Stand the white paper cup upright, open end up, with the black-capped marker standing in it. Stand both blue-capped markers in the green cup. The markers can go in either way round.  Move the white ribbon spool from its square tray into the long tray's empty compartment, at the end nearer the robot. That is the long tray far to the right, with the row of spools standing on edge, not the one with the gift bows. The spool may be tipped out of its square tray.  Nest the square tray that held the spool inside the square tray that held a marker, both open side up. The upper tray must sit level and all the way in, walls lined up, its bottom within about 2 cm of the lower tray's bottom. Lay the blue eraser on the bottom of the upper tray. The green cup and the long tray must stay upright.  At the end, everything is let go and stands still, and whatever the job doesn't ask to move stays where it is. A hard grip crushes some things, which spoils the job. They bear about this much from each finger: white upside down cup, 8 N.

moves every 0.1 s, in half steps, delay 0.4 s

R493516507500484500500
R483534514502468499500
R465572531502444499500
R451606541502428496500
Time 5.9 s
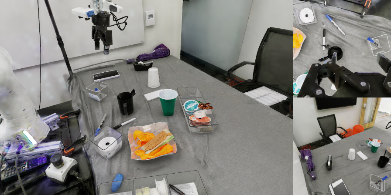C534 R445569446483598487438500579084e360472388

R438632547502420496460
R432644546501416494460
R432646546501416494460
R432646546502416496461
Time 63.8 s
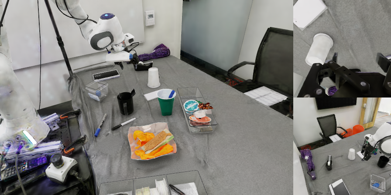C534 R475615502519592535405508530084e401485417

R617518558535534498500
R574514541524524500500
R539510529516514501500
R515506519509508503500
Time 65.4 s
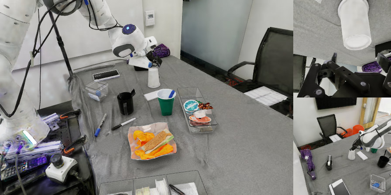C534 R507617515534579551418499557084e423504420

R498514497
R495528496
R495542496
R495550496
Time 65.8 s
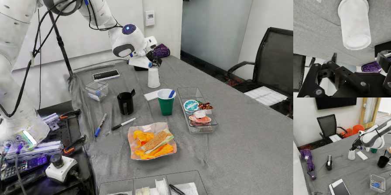C534 R507617515534579551417500556084e423504420

R498552497
R500548500
R504532502
R505518504
R505508504501500497485
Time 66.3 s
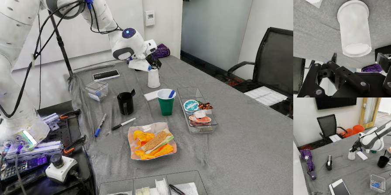C534 R506624514534579551418499557084e425507421

R502502503501498497485
R501500504501498497487
R499500503
hold
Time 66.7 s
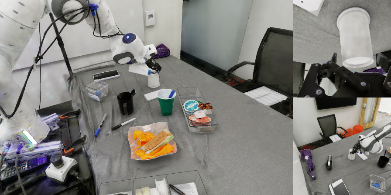C534 R506628514535579550418499557083e427510421

hold
hold
hold
hold
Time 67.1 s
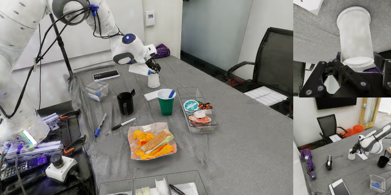C534 R506628515535579551418500557069e428511421

hold
hold
hold
hold
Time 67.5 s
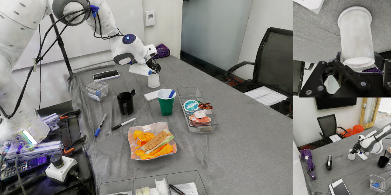C534 R507628515535579551417501556069e428511421

hold
hold
R499508498
R499514498
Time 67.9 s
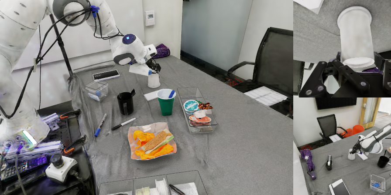C534 R507628515535579551417500556069e428511421

R499520498
R499524498
R500518500
R503510501
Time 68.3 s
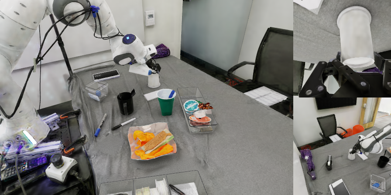C534 R507628515535579551418500557069e428511421

R503506501
R503504501
R503504501
R503504501
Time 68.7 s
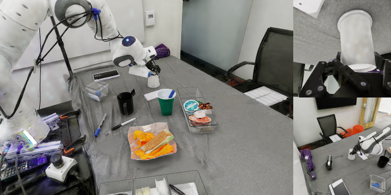C534 R506631515535579551418500557069e429513421

R503504501
R503504501
R503504501
R503504501
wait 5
R500476500
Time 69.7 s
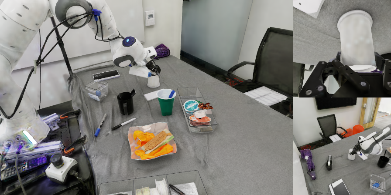C534 R506631515535578551418500557069e429513421

R500450500
R498432501501502504500
R494418499501504509500
R488428496506518527500
R481446494509530542500
R477468494514542556500
R476482500516550562500
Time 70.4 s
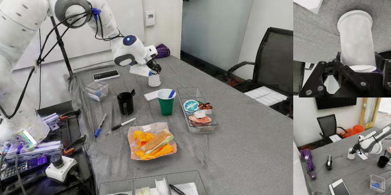C534 R508627516535578552418499557069e428511420

R473492506516554566500
R470498513516556569500
R469498519517556571500
R471500522515556572500
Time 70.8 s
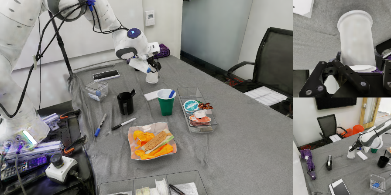C534 R506624515524582552432476569069e426507420

R473502524514556570500
R475508527513556571500
R474512530513556571500
R474514533512554574500
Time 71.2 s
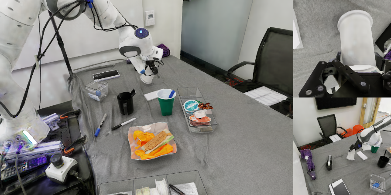C534 R502627516508583554466451580069e426508420

R477514533510554575500
R477512533510554575500
R479510534509552576500
R479508534509550576500
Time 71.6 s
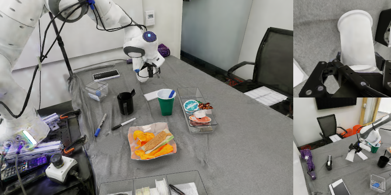C534 R498630517494581559508442581069e428511421

R483506531508550579500
R484504530507548580500
R486500529505548581500
R487498531503546583500
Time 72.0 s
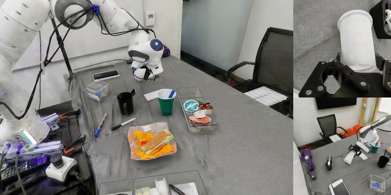C534 R494635519480574564549451572069e431517421

R489494530503540575500
R493490529503534568500
R496484527505524545500
R500478524505514528500
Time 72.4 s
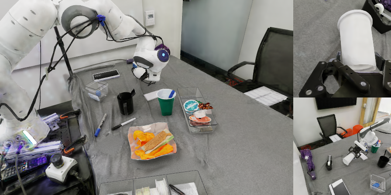C534 R491639520468563571579476556069e435524420

R500474524506508515500
R499470523505506511500
R499470523505506507500e490490514
R496470522505504507500e490488514
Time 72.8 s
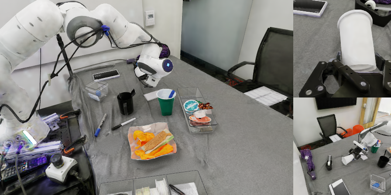C534 R490642521463555575589498546069e438530419

R495476518
R496486508
R496492501
R498494497
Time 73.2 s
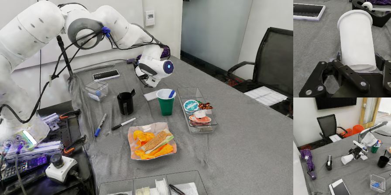C534 R491640523463551577590500543069e438531419

R498496494
R498498494
R495500493
R494502495
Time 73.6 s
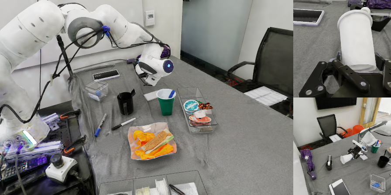C534 R490638525462551578590501543069e438531420

R493502497
R493500497
R496500498
hold
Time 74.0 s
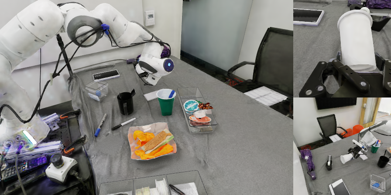C534 R491638524463551577590501543069e437530421

hold
hold
hold
hold
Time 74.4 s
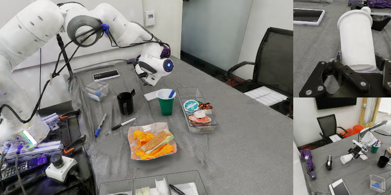C534 R490638524462551577590501543069e437530421

hold
R502512499
R502522499
R503532501
R504540502
R507546503
R509552506
R513544508
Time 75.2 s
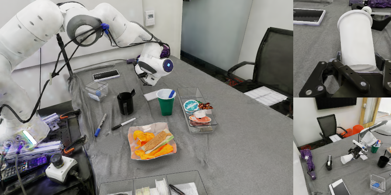C534 R489639523462552577590502544069e437530421

R515532511504502495500
R518522512504502495500
R519516514504500495500
R519516514504500495515
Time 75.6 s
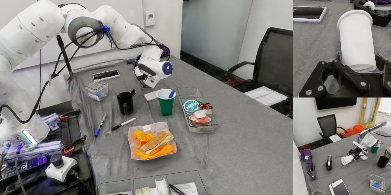C534 R488643522461552576590504543069e438531421

R517516515504500495515
R515516511504500495514
R511512512
R505508511
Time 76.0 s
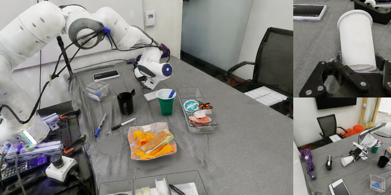C534 R488644522462552577590503543071e438533421

R503502508
R501498504
R500496500
R499496498
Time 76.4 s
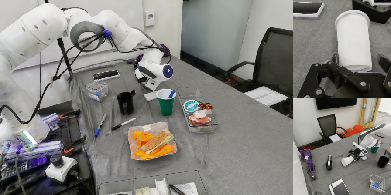C534 R490646523463551577590501543084e438535421

R498498497
R497498495
R496500498483500492500
R494500499468500485500
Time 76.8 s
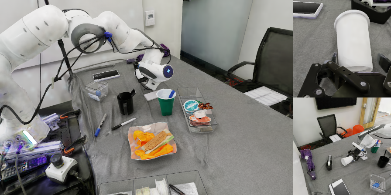C534 R491646524463551578590500543084e439536422

R490500500452498480500
R483494497441498478500
R481490494435500476500
R483488485435502476500
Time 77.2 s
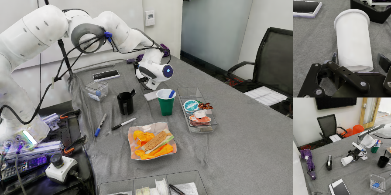C534 R492647525465554576591499542084e437535424

R485490479435502476500
R488494472437504475500
R492496471437504475500
R492496471439504474500
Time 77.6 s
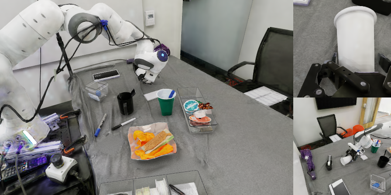C534 R491648529473577558590498544084e430530433

R496494476439504474500
R498492482440506473500
R500492486440506473500
R504498488440506473500
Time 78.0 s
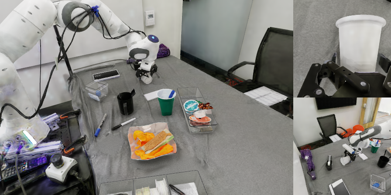C534 R490648528484593532589500545084e419526444

R509504489440504473500
R513508491442504472500
R517508493456504479500
R520508494474504486500
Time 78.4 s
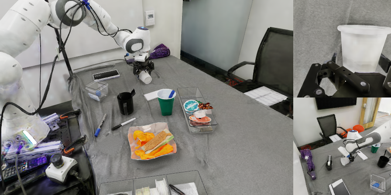C534 R488646527496600509590500545084e411526452

R520504491484504491500
R521500485489506495500
R518494483492506496500
R513494487493504497500
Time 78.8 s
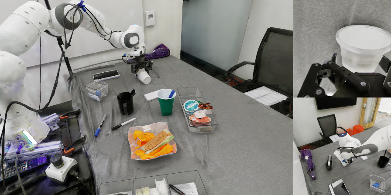C534 R486647528506599486589501545084e405534459

R508496490494504499500
R503498493
hold
hold
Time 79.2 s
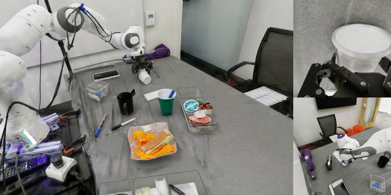C534 R489647527509598482590500544084e405537459

hold
hold
hold
hold
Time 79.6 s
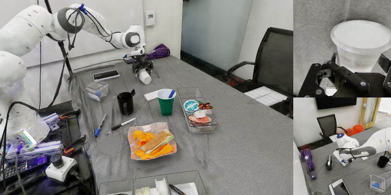C534 R489647526509598480591501542084e405538459

hold
R498500501500498500493
R498500501500498500493
R498500501500498500494
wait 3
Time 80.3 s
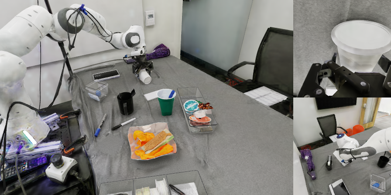C534 R489647526509598480591501542080e405538459

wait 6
R500484500
R500468500
R499454498
R499442498
R495452493
R495466489
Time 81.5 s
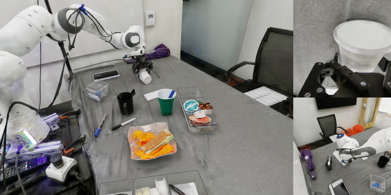C534 R489647526509597480590500543077e405538459

R493480486
R493488483
R493490483
R493490483
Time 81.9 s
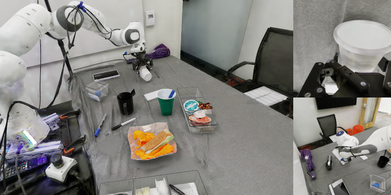C534 R490641528510598481590499543077e405536459

R494490485
R495490489
R495492493
R496496498
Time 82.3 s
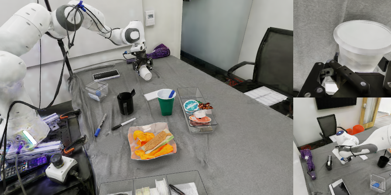C534 R490641527509598481590500543077e405535459

hold
hold
R501504502
R504502502
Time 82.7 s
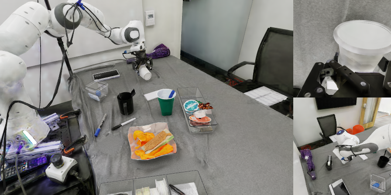C534 R489639526509597480590501543077e404533459

R504502502
R502502503
R502502503
R502502503
R502502503
R497476499502500503500
R493450493503500508500
R486446490509496530500
R481450486516496552500
R480462489529494567500
R492472496539494570500
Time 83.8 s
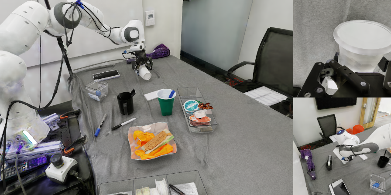C534 R489638526509597480590501544077e405532458

R496480501548494569500
R497486507553496566500
R496496512557498558500
R495502513562498552500
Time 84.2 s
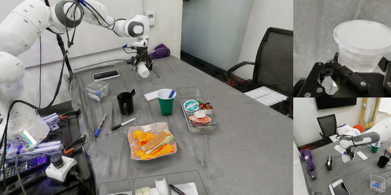C534 R485631522483598487585521547077e412531453

R495504513566502547500
R492502510570504542500
R493502505574508537500
R494502502576510533500
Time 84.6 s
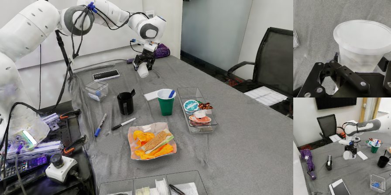C534 R484629521453588511575533557077e424534443

R497506502577516527500
R498512501576520523500
R501514502567522520500
R506516501560522517500
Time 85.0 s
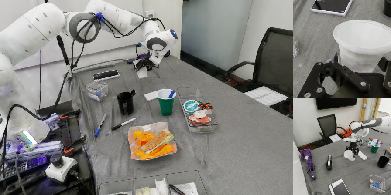C534 R482629522438567539570525567077e432536434

R509510503540518512500
R513504505523514506500
R516498506511510502500
R517494508506508501500
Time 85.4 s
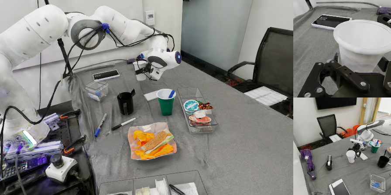C534 R480631521435542563572509569077e437538426

R519494506504508502500
R521496502503508501500
R520498498501508502500
R515498497
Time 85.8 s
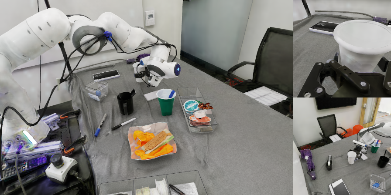C534 R479632521435535568574505568077e439540423

R508500497
hold
hold
R497504502
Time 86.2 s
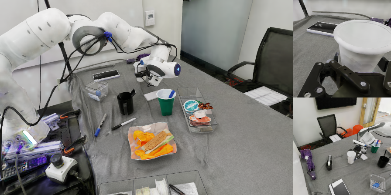C534 R481632522437534570576504565077e439540423

R497504502
hold
hold
hold
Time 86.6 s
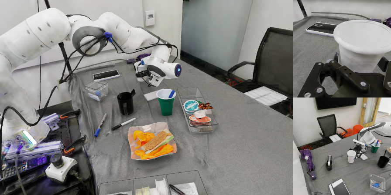C534 R482631522438533571576504565077e439540422

hold
hold
R500510500
R500520500
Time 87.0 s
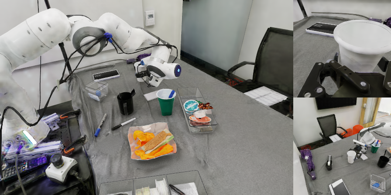C534 R481632522438533571576504565077e439540422

R500528500
R502534499
R503536501
R506536501
R508526504
